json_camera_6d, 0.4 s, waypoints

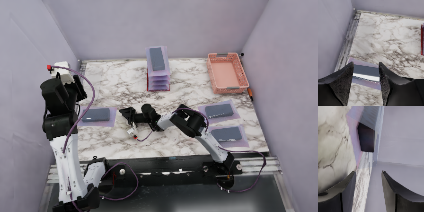R -215 48 1025, -99 7 13, -15 -48 -86, 43. L -344 -79 715, -22 -66 71, 97 -19 12, 41. Camera 959, 1 -49 -87
{"right": {"position": [-0.215, 0.048, 1.025], "rotation": [-0.007, 0.874, -0.487, -0.151, -0.482, -0.863], "gripper": 0.043}, "left": {"position": [-0.344, -0.079, 0.715], "rotation": [-0.058, -0.722, -0.690, 0.974, -0.193, 0.120], "gripper": 0.041}}

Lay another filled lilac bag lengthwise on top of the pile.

{"right": {"position": [-0.252, 0.045, 1.019], "rotation": [-0.004, 0.876, -0.483, -0.141, -0.478, -0.867], "gripper": 0.044}, "left": {"position": [-0.344, -0.079, 0.715], "rotation": [-0.058, -0.722, -0.689, 0.974, -0.193, 0.120], "gripper": 0.043}}
